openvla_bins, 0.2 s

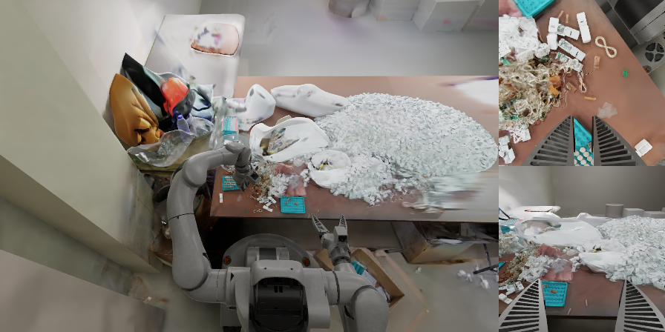R 350 227 1164, 3 -54 84, 100 1 -3, 119. L -26 116 1414, 4 54 84, -63 66 -40, 27. Camera 1296, -3 -57 -82

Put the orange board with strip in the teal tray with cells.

128 128 128 128 128 128 254 129 134 130 126 132 136 56
